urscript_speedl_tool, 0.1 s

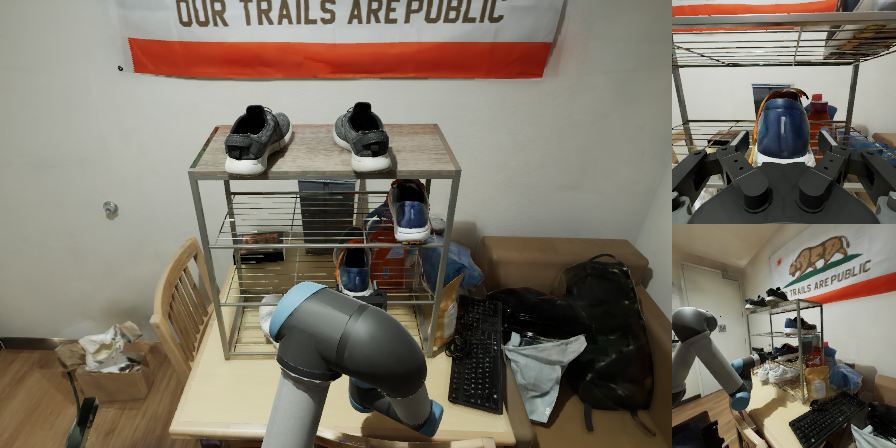R 54 798 941, -4 0 100, 100 0 4, 85. Camera 1090, 0 54 84, 100 0 0

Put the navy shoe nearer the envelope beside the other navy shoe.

speedl(in_tool([0.138, 0.086, -0.083, -0.06, -0.01, 0.00]), a=5)
rq_move(0)
